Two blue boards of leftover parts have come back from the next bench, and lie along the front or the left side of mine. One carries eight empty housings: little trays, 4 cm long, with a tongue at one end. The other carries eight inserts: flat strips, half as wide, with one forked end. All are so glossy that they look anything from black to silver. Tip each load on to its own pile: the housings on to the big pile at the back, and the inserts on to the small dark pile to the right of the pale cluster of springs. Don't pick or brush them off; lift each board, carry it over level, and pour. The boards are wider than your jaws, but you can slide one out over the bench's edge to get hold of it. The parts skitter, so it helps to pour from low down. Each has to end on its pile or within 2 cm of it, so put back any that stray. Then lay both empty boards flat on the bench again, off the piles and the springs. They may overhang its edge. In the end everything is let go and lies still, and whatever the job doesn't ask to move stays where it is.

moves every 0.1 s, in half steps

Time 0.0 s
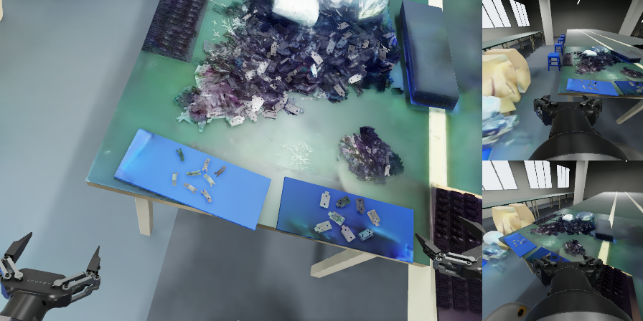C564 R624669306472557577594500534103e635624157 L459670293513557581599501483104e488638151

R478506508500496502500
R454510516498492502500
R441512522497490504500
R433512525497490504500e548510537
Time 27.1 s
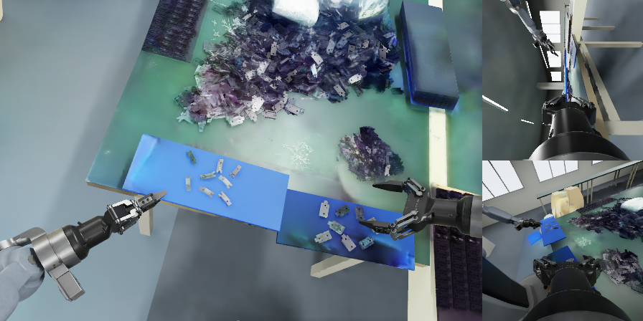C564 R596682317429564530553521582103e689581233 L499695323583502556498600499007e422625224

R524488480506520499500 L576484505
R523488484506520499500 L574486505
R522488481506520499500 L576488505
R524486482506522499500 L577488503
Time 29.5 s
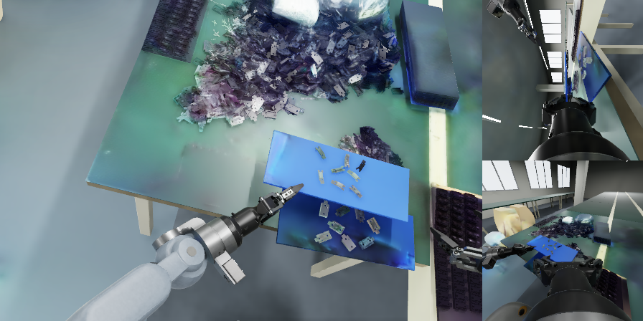C564 R627660306472557577594500535103e678543205 L571692330583501556499600499007e448652232

R517480497e485472493 L549498500
R506494499e495488505 L544502504
R500504498 L560504507
L581496504
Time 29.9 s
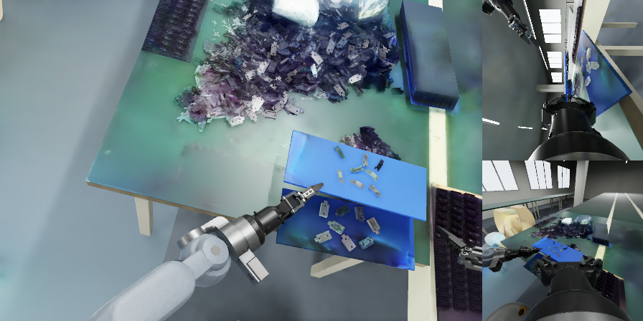C564 R628658306472557577594499535103e676540204 L583692331583501556499600499007e455656235

L549498500e538520503
L542502503e536518500
L557506508496498501494
L576498505
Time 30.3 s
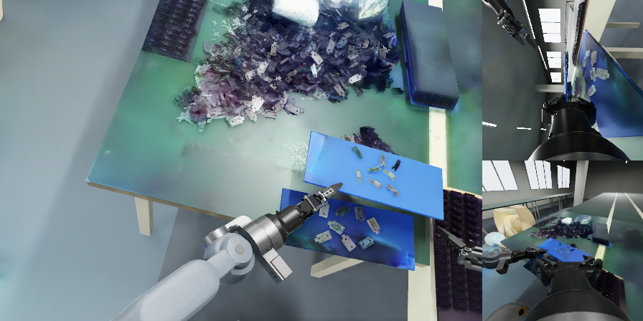C564 R628658306472557577594499535103e676540205 L594692332583502556499600498007e463660237

L549496500498500500494
L520502502483500505494
L511504504468500509494
L513484506468502507494
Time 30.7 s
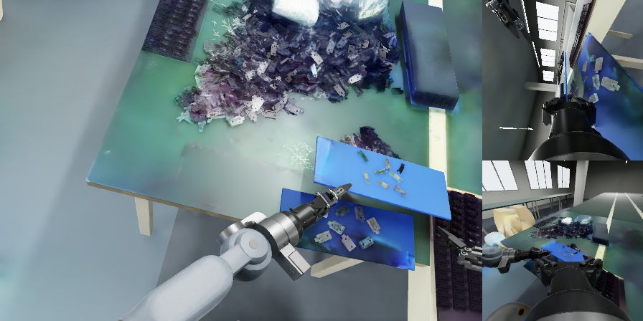C564 R628658306472557577594499535103e676540205 L598695333582513556495599484007e466661238

L511482508469502505494
L505486509475500504494
L505490507479500504494
L507492507479502504494
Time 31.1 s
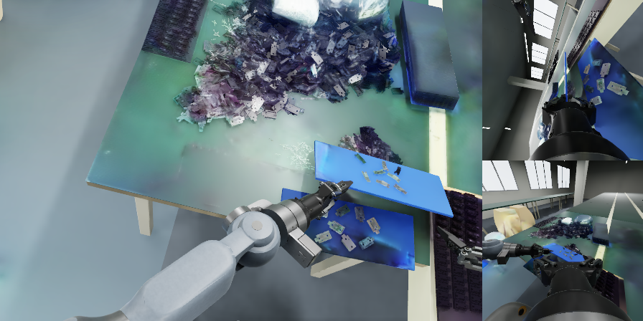C564 R628658306472557577594499535103e676540205 L599694334581528551491593463007e466660240

L508488512481502503494
L506488513483500503494
L506490511483500503494
L509484508485500503494
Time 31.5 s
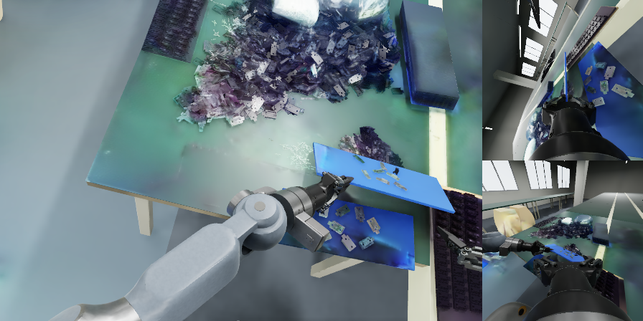C564 R628658306472557577594499535103e676540205 L599694336580539545488585449007e468659245

L506480509487500504494
L505482507489500502494
L505484507492500501494
L508486503492502501494
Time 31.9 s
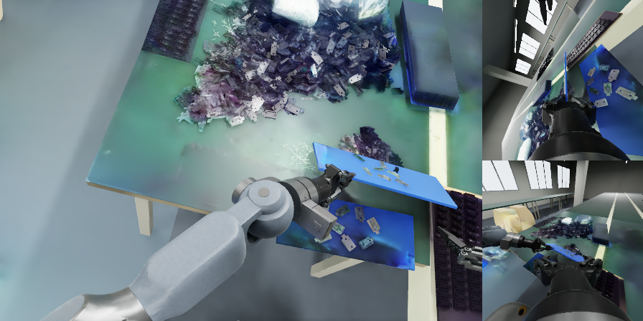C564 R628658306472557577594499535103e676540205 L600692337579544542486580442007e469659248

L507486505492502501494
L505486509492500501494
L505488507491500503494
L505488507491500503494
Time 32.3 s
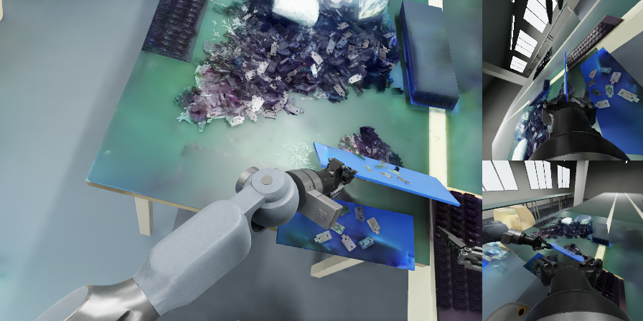C564 R628658306472557577594499535103e676540205 L600690339579548539485576437007e471658251

L505486507492500501494e501488527
L505488507492500501494e499486526
L503492507491502503494
L503494505491502503494
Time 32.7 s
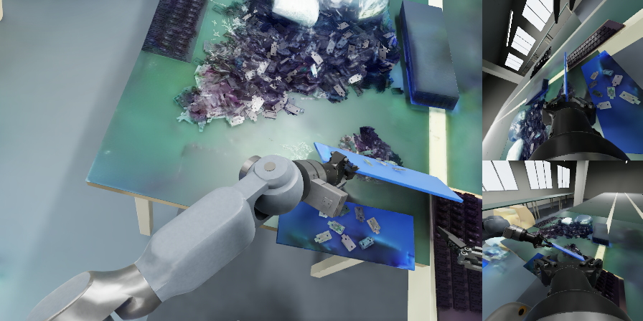C564 R628658306472557577594499535103e676540205 L600688340578551535484571432007e471656256

L505490507491500503494
L505490509491500503494
L505488509492500501494
L503492505
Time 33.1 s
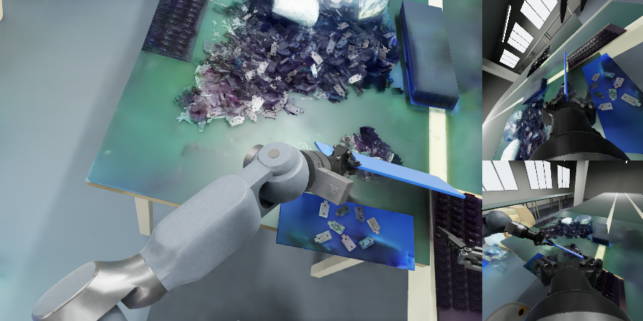C564 R628658306472557577594499535103e676540205 L601687341577554533483567428007e473655259

L502496502e496492511
Le496492509
hold
hold
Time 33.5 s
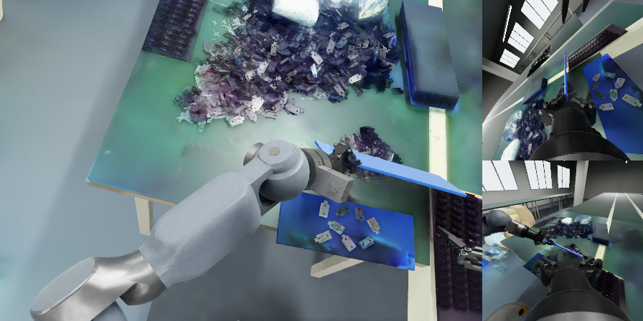C564 R628658306472557577594499535103e676540205 L601686342578554532484567427007e472654260

hold
hold
hold
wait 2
L497484491508502499494
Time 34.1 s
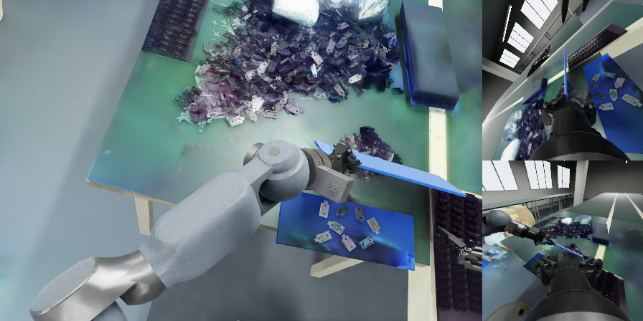C564 R628658306472557577594499535103e676540205 L601686341577554533483568428007e471654259

L492468486517502497494
L467474480521500494494
L443488476521500494494
L435500476519500497494
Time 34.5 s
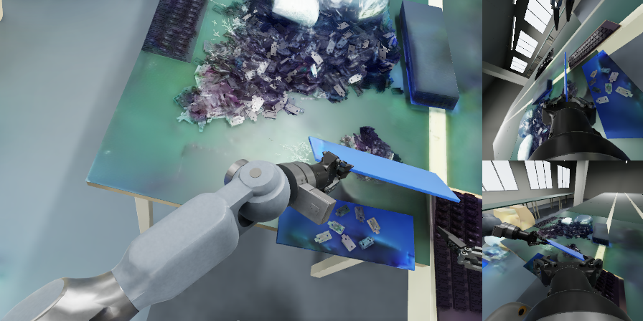C564 R628658306472557577594499535103e676540205 L592683338579547540485578439007e462654251

L438496483517500495494
L436496483517500493494
L430506484519500495494
L455504488513500498494
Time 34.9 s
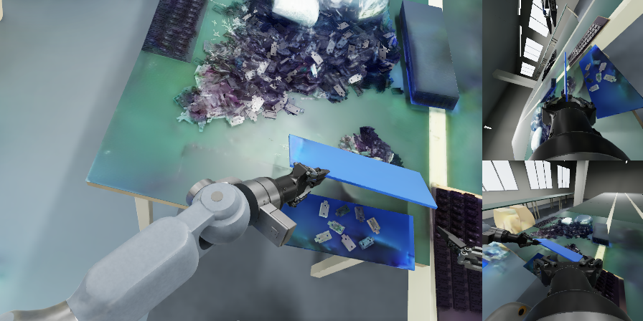C564 R628658306472557577594499535103e676540205 L579684334580539545487585449007e449651241

L455502490511498498494
L441496488517500495494
L425510487517500497494
L453506492511498498494e477490459
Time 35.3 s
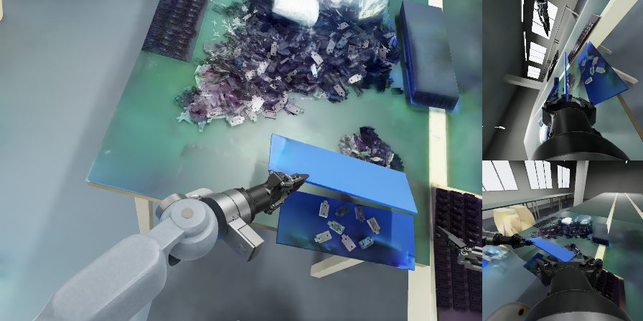C564 R628658306472557577594499535103e676540205 L568685332581532549489590459007e441647233

L455504492511498496494e481492460
L441502488517500493494
L422514490519498497494
L448514495510498500494
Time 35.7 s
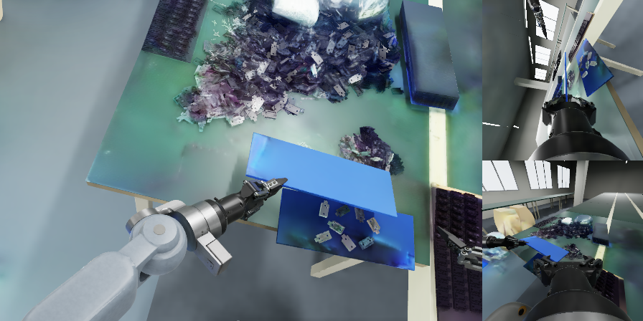C564 R628658306472557577594499535103e676540205 L557686329582524552492595469007e436643225

L452508494511500498494
L438504493517500495494
L420518494517498497494
L448514497509498497494
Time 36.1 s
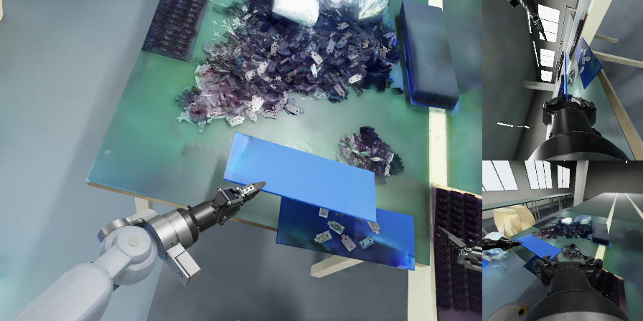C564 R628658306472557577594499535103e676540205 L545688327583516554495598479007e432639221

L450510497508498499494e492492478
L438506495513498496494e490490476
L421516496513498498494
L445516498508498499494
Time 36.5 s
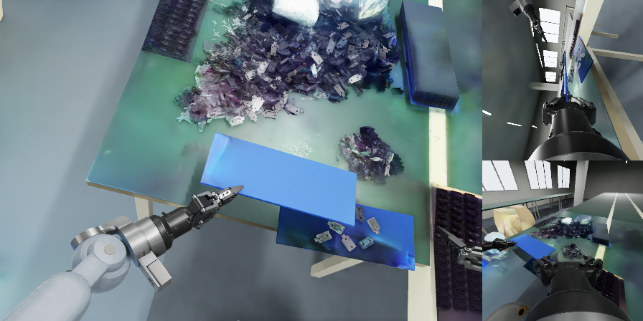C564 R628658306472557577594499535103e676540205 L535689326583510554497599487007e430637218

L447512501506498499494
L438510495509500497494
L421518496508498499494
L443514500
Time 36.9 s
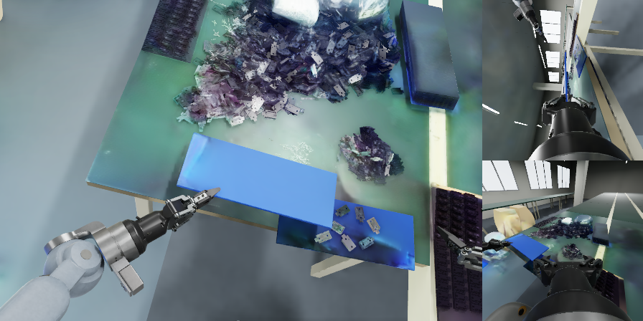C564 R628658306472557577594499535103e676540205 L523692324583506555498600492007e428635216

L447512501
L438510497504500499494
L421516498506498501494
L443514502
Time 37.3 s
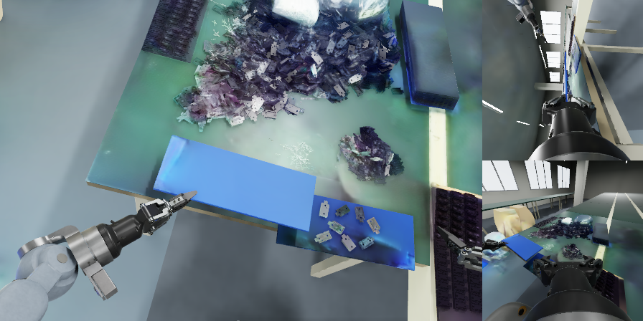C564 R628658306472557577594499535103e676540205 L511695323583504555498600495007e426633216

L445510500504498501494
L438510497506500499494
L423518499504498501494
L445514500
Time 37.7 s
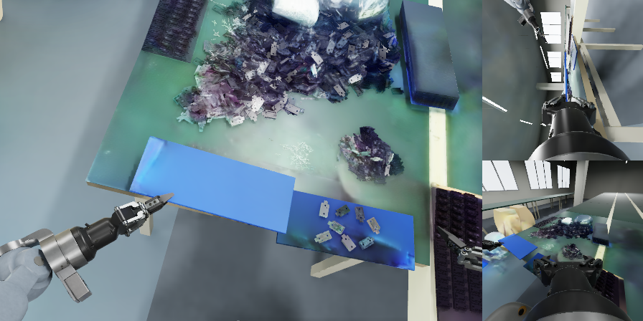C564 R628658306472557577594499535103e676540205 L499697322583502555499600498007e426632217

L455526500502498500494
L462536499e509512528
L459544501502498500494e511512532
L465534502
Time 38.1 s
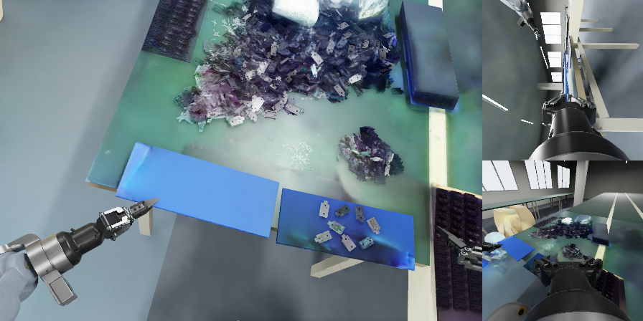C564 R628658306472557577594499535103e676540205 L493704321583501555499600499007e428634221

L477518504
L489518504
L495518503
L500520502
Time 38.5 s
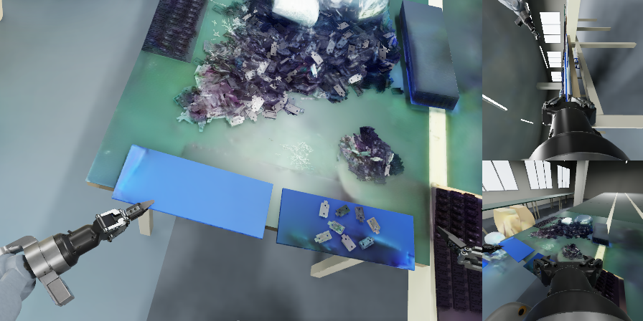C564 R628658306472557577594499535103e676540205 L491708322583501555499600499007e430637223

L496514501
L495510503e503502519
L497510504e502500521
L497510504
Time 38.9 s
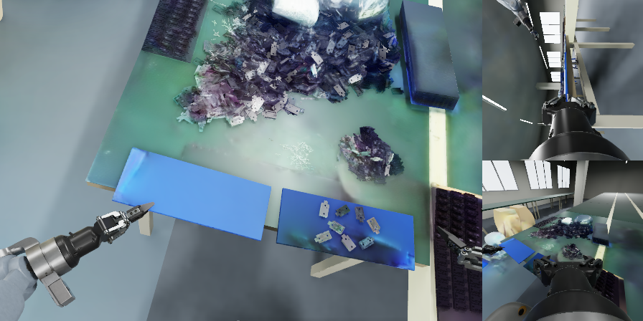C564 R628658306472557577594499535103e676540205 L491711321583502555499600499007e431638226

L495508503
L495508503
L497504504
hold
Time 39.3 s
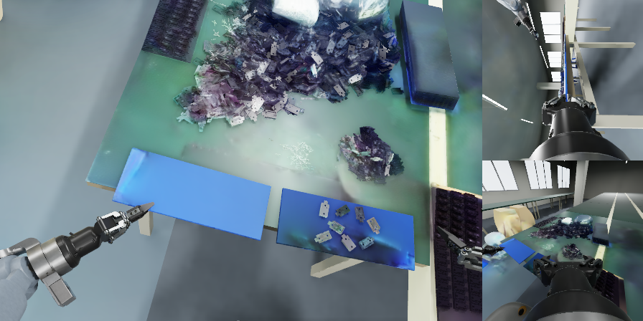C564 R628658306472557577594499535103e676540205 L491712322583501555500600499007e432639227

hold
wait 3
L496502499502500500534
L496500499502500500534
L480502484500500500526
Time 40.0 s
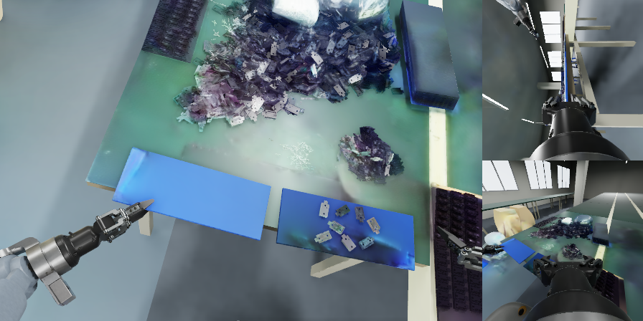C564 R628658306472557577594499535103e676540205 L490712322583500556500600501034e432639226

L462502471500500500509
L447506454
L447506446
L456506450
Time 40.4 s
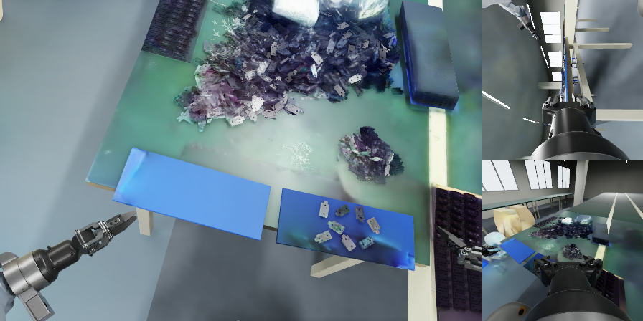C564 R628658306472557577594499535103e676540205 L481712314583500556500600501039e429637224

L506504465498502500500
L553502477498504500500
L577496479
L547492488
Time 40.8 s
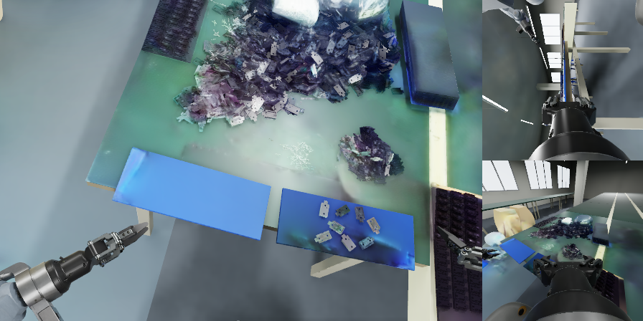C564 R628658306472557577594499535103e676540205 L489713309584501555499600499039e428636220

L545494488502504498500
L557498488
L572496484500504498500
L549494488
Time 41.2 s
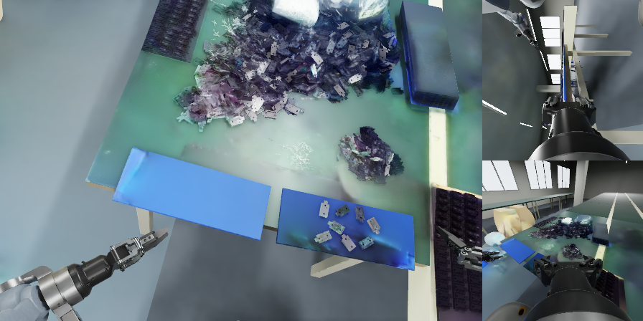C564 R628658306472557577594499535103e676540205 L500713307585501553499600500039e429636219

L546494490
L559500486500502500500
L576496483500506498500
L548494490
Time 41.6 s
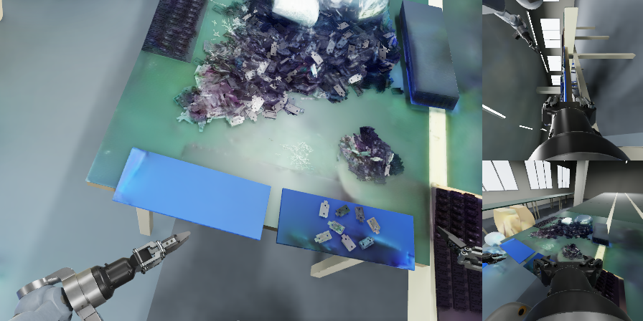C564 R628658306472557577594499535103e676540205 L511712305586501551499600500039e430638218

L547498486
L560502484
L578496481500504498500
L551494487
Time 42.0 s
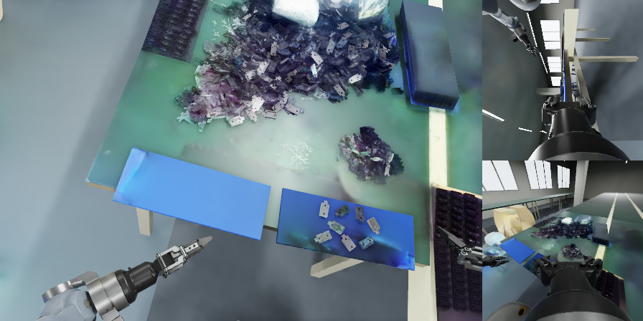C564 R628658306472557577594499535103e676540205 L523712303586501550499600500039e432640217

L547498488
L560502484500504500500
L579496479498506498500
L547496488
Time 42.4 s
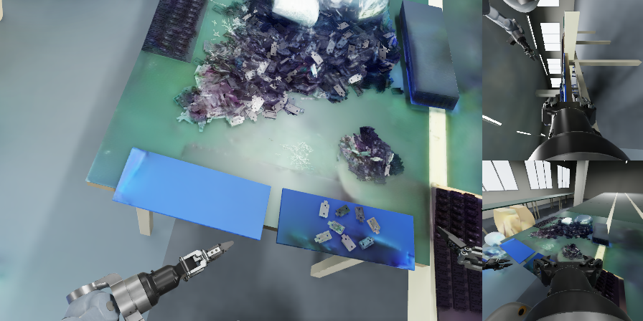C564 R628658306472557577594499535103e676540205 L533713301587501549499600500039e434642217

L545498488
L559502486502502500500
L579496479500506498500
L547496486
